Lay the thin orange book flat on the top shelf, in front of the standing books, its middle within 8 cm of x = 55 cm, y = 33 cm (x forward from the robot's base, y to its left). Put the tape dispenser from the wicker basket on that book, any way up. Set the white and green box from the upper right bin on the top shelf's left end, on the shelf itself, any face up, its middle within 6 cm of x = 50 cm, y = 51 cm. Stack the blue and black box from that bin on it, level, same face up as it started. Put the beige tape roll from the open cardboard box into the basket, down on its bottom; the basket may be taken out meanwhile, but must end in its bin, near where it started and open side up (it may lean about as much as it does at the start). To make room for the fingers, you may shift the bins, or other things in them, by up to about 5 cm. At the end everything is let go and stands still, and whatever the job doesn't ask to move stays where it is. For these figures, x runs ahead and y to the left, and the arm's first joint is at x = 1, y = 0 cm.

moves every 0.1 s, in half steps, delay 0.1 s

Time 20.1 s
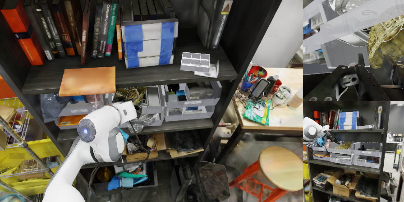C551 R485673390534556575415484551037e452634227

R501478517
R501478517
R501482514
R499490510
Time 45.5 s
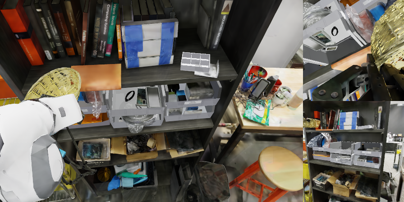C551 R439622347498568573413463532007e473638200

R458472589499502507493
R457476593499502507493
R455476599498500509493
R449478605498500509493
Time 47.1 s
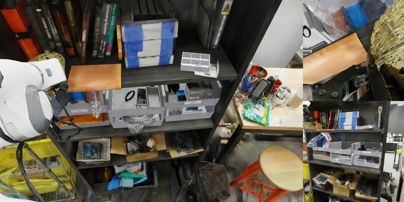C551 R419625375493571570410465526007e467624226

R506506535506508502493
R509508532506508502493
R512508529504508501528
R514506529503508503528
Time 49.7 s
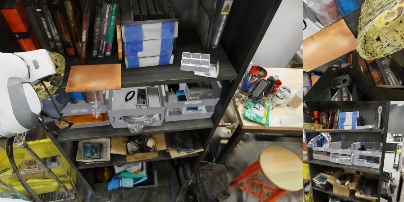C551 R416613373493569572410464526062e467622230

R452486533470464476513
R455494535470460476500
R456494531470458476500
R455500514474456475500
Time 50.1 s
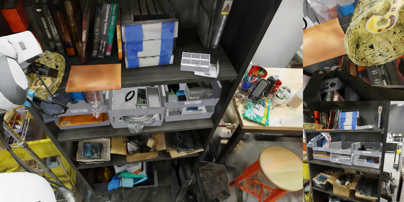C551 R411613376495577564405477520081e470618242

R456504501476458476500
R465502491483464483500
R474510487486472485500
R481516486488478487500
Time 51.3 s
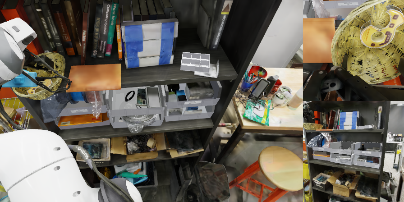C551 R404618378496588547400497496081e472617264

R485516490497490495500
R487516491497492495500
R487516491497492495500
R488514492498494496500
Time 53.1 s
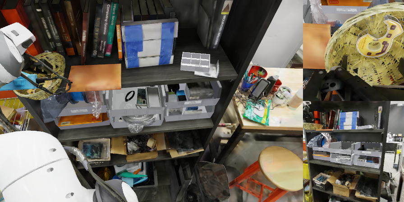C551 R402624377496591542400500491081e470618264

R492566509489496498500
R494552510493498499500
R487536515
R483524519504496504500
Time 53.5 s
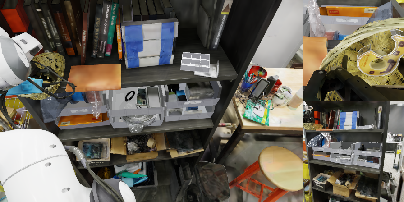C551 R402634377498594535400501490081e469618264

R483514517504496504460
R485512511503498503460
R488510505503498503460
R486504504503498503460
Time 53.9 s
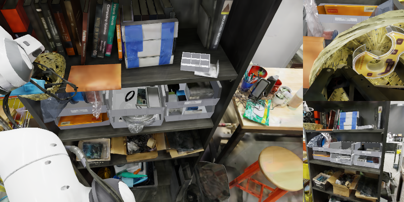C551 R401636379497593536401501490066e469618265

R487504502503498503460
R487504502501498501460
R489504501501498501460
R493504499
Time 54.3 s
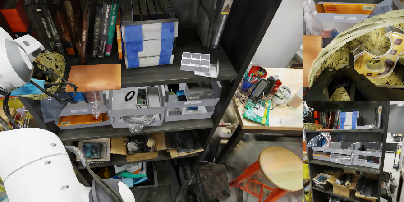C551 R401636380497593537401500489064e468618264

R496504499
R499504499
R500504497
R487456494507498501490
R473408492514494502490
R481408494510496501490
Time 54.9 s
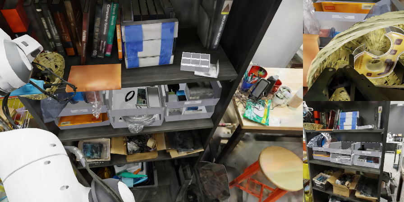C551 R399634380495592538401500488064e468618265

R500422497506500500490
R517454502498502496490
R526472504494504495490
R527478506493504493490
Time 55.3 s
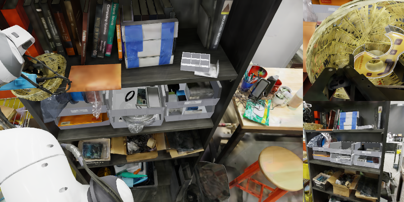C551 R397626379493591540401498487064e467620267

R523480504494504495490
R517480502497502495490
R510480498
R504480496
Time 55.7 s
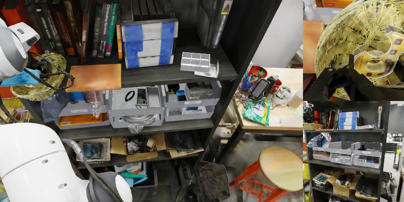C551 R400626380494593537401498488064e466621270

R504480496
R505482497
R504482498
R501484499
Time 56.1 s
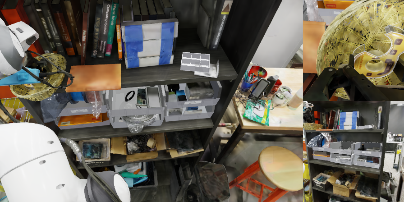C551 R400625380495593536401499488064e465622271

R500488497
R499494499
R500498500
hold
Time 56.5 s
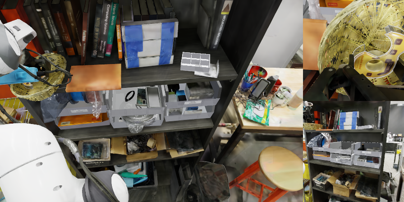C551 R400624380496593537401501488064e464622272

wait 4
R529492507499500504490
R555484517498502506490
R560482516498500506490
R573484520496500507490
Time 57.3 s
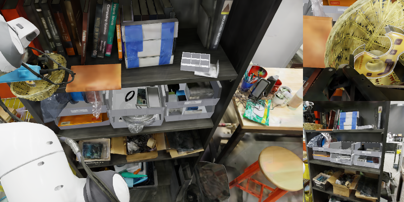C551 R404622381496593538401500490064e465622272

R581490521498498506490
R585496522498498506490
R587508526
R584518529500496503490
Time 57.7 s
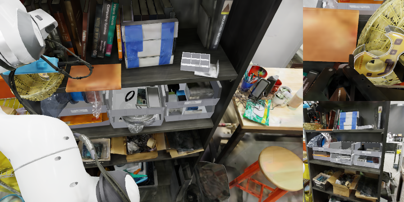C551 R416618385495593538400498491064e470619272

R575528530
R570544530499496499490
R567556533498496496490
R559560533498496493490
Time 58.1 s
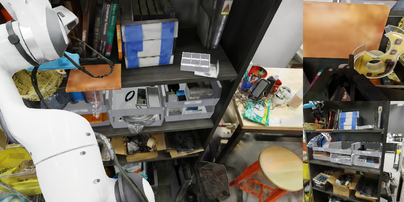C551 R430618389495592538400498491064e478616269

R559568536498496493490
R560572538500496494490
R560572538
R541560529
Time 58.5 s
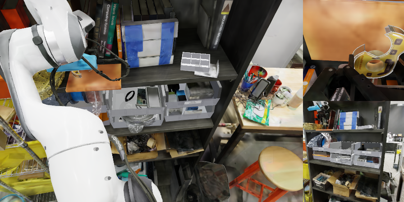C551 R439623393497593537400500490064e481614268

R533554526503498497490
R526548525504498498490
R524546524
R524544521504500498490
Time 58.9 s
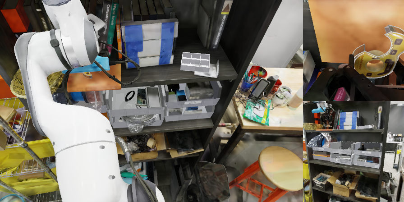C551 R447628397497592538401501489064e483614266

R519542517
R512538513
R508538512503498500490
R503538511504498501490
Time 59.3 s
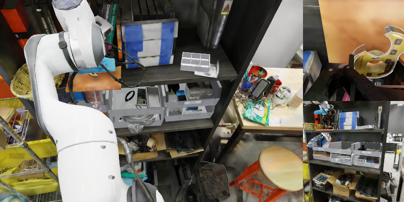C551 R451630400497592539401501490064e482614265

R503540511
R502540510506498500490
R496542510507498501490
R495538506506498500517
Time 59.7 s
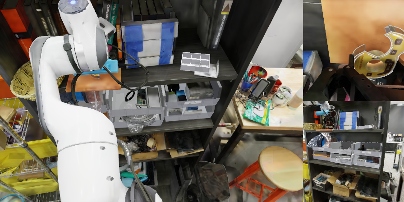C551 R452632402495591541401500489064e482614264

R496534502504500498517
R497532500501500499517
R497530500501500499511
R497530500
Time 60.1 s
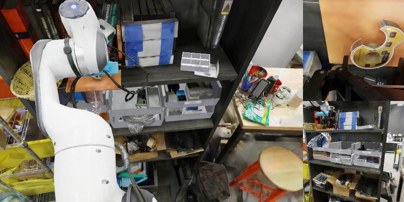C551 R452632402495590543401500489080e481614263

R496530502
R497528500
R499520499
R500510500
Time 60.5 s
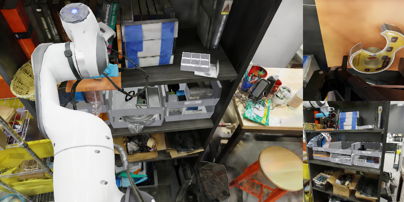C551 R452635402495590543401500489081e480614262

hold
hold
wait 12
R499474483500500497495
R500452467501498496495
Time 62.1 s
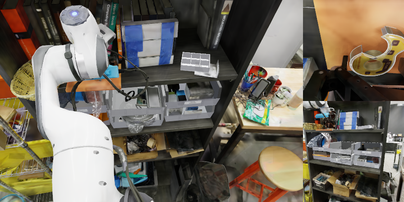C551 R452636402495590544401500489081e480614261

R514460440497496492500
R528476418491496492500
R540496404487496491500
R550520402485496492500
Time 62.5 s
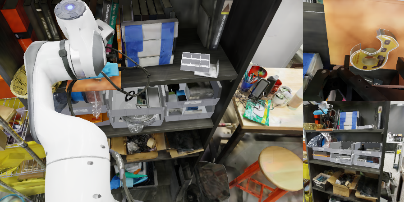C551 R453630396496590543401502486076e478614257

R555540405485496492500
R558554407484496494500
R548550425488498495500
R548556428488498495500
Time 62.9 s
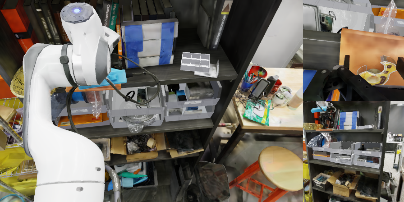C551 R460632384497593537402503482076e476615249

R550564429487496497500
R555572423487496497500
R546564434489498498500
R546570439490498499500
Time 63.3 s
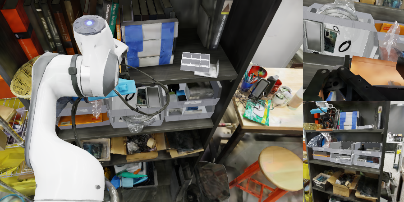C551 R465638377497595532402504480076e474616242

R546576442490500499500
R552586442490500499500
R544576451493500499500
R543580461
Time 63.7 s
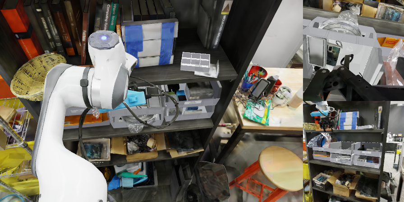C551 R473648369496596527402502478076e473618236

R542584468499502499500
R547594472499504499500
R536576478
R534580482499504499500
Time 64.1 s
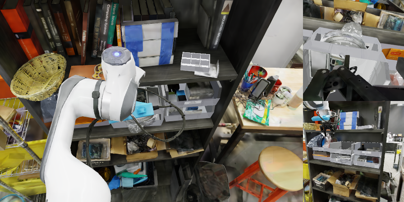C551 R479658365496597524402502478076e472619232

R535582485
R539594486499504499500
R530574487
R530578487
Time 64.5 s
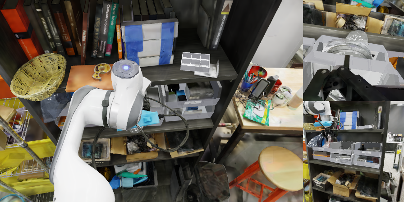C551 R483667365497597523402502479076e471620230

R531580490499504499500
R535592488e511498491
R526574489e509498492
R525578490499502499500
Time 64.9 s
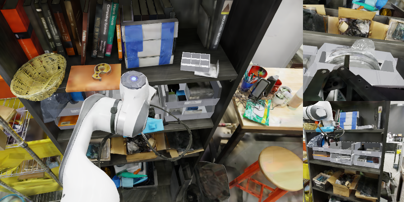C551 R488678364498597522402502481076e471620230

R526584491496502499500
R532596494
R522578496
R522582496496502499500
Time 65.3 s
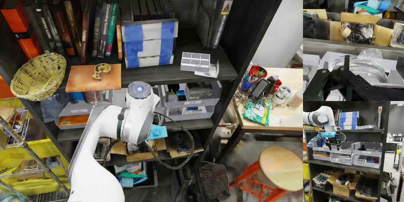C551 R493689363498598521402502483076e472620231

R520588496
R524598494494500498500
R517580493
R519584493
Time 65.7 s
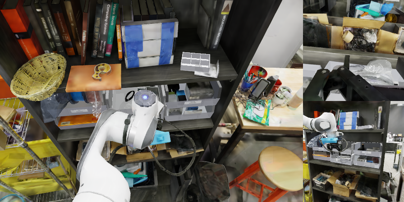C551 R496698363499598520401502483076e474618233

R524586494496500499500
R528598493494500498500
R522580493
R522584493493498499500e525484541
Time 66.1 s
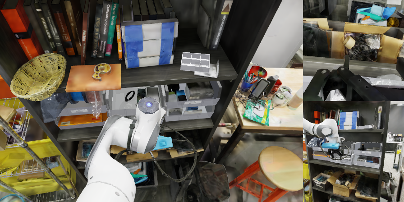C551 R499711362499598517401502483076e476616237

R524588494493498499500e530482548
R528600493493498499500
R524582492494498498500
R522586490494496498500
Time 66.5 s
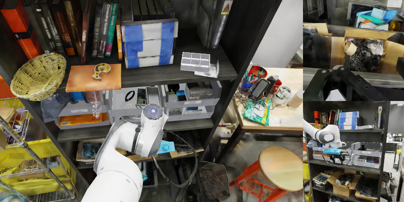C551 R502722362498599515401500483076e480614243

R524590492494494498500
R526600491493494496500
R522582490493496496500
R519586493494494498500
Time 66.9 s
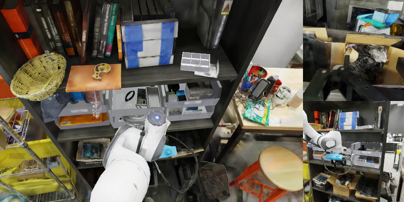C551 R505731361497599514402500482076e483613249

R518592498496494499500
R520602496496492499500
R515586495496494499500
R511590499497492500500
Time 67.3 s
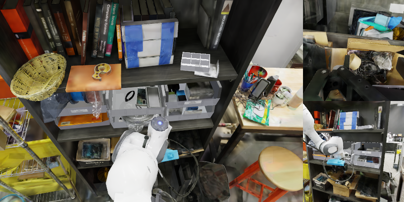C551 R508744361497599512402499480076e490611260

R510592506501492501500
R510602509501490501500
R506584505500492503500
R502586515504492504500
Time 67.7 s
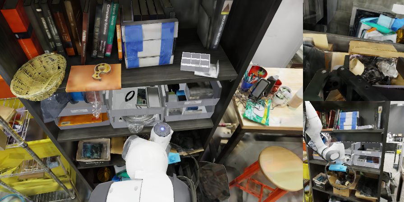C551 R511755363496599513403500477076e499612271

R500586527509492505500
R499590537513490506500
R497592551519490512500
R492592566526488515500
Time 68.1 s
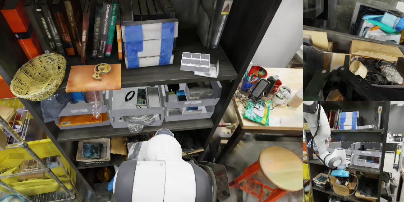C551 R513764365496598518404501472076e508615281

R488582567527486518500
R490568571528486520500
R490556574532484521500
R487544574533484524500
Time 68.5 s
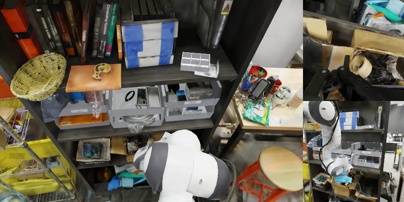C551 R514775375488594532406499467076e527626295

R483540570533486526500
R480536565531486528500
R477532559529488528500
R474524547524490524500
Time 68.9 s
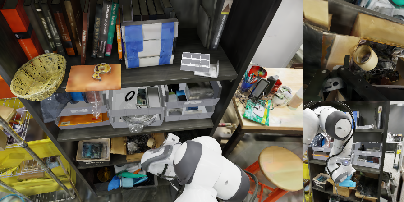C551 R515781383477587543408496461076e546639298

R473518543523490523500
R472512537520490520500
R472508534518490519500
R473506530518492516500
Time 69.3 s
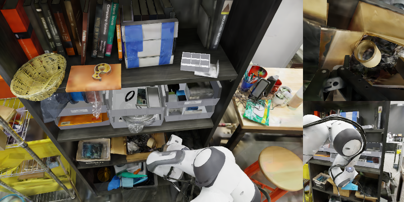C551 R515784388468581550410491457076e559651296

R477500525518490513500
R482494524518488513500
R486490522519486512500
R485490516515488510500
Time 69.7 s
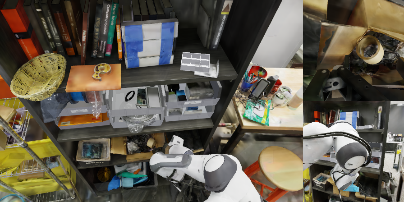C551 R516785391463576554412491453076e567659293

R482494511509490508500
R478494507506492505500
R472494504503492505500
R472492504502492504500
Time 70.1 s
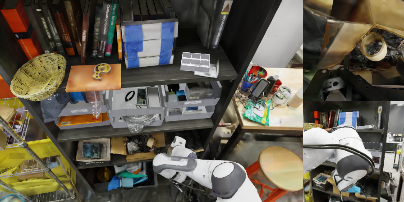C551 R517785392461572557413491452076e571664289

R473494503502492504500
R480496501500494503500
R489498498
R496500499
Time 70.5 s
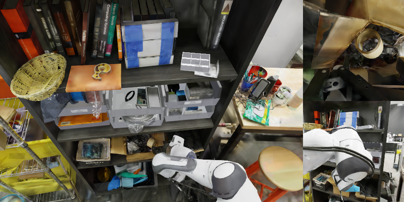C551 R514784393458571556415490449076e571665289

hold
hold
hold
hold
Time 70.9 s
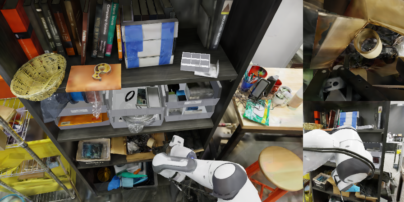C551 R514784392457571556415490448076e572666288

hold
R498516511504498501500
R497534524509496505500
R498548533511490502500
R498558536514484502500
R496558537514480496500
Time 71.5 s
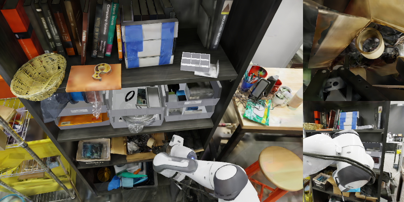C551 R513786395455569556417490445076e573671288

R495554539514478494500
R492544536512476489500
R488536532509474487500
R483526528506474484500
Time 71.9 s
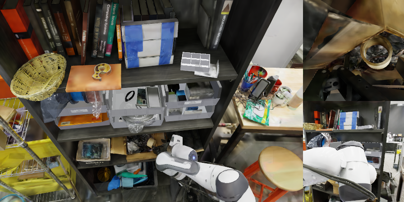C551 R513792399451567555422495437076e576681288

R477520525505474480500
R476516521503474479500
R474516517503476479500
R479516511500478479500
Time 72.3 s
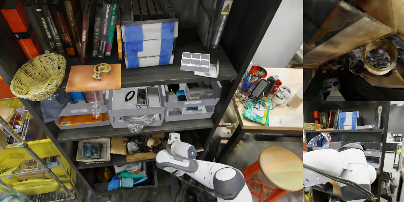C551 R510795403448569551431502428076e575684292

R488514505500480479500
R493514502499480477500
R494514500500482476500
R490516499500482476500
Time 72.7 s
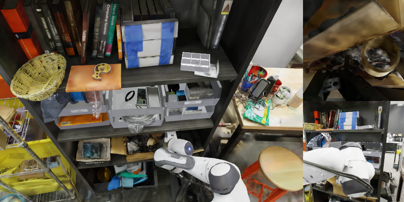C551 R506796404448571547438507422076e572683296

R484518497502482477500
R489514498500486482500
R497510497501492484500
R502506494501494487486
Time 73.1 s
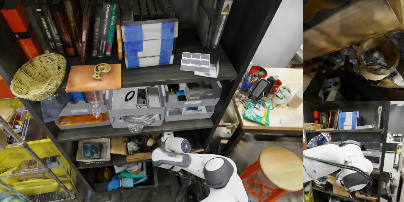C551 R503798404449574544444510418076e569681300

R505504488502494489486
R504502490502494489460
R504502490502496489460
R502502491502496491460
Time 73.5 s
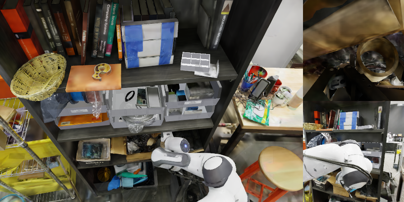C551 R503799404450575544445511417058e568680301

R502500491502496491460
R502500491502496491460
R502500491502498491460
R501500493501498493490
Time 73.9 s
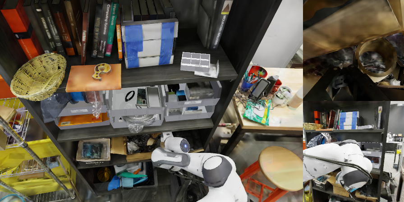C551 R503799404450575543446512417054e568680301

R501500493
R502500494
R501500496
R497502495498506506490
